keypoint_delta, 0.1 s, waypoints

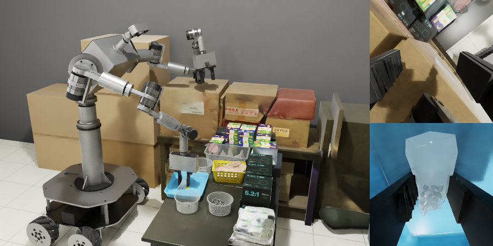R -4 917 1610, 1 100 0, 94 -1 -34, 35. L 146 506 2200, 19 98 -10, -84 11 -53, 72. Camera 938, 0 34 94, 100 0 0

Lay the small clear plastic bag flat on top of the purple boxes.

R500459498504501500496501503 L500500500
